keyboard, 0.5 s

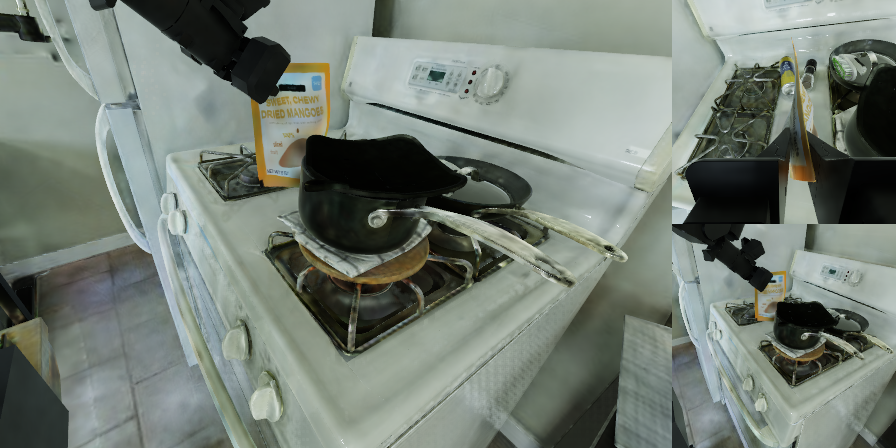R -92 72 470, 52 60 61, 67 16 -72, 5. Camera 283, 2 53 85, 100 -4 0

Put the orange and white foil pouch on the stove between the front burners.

> a1 f7 s1 x5
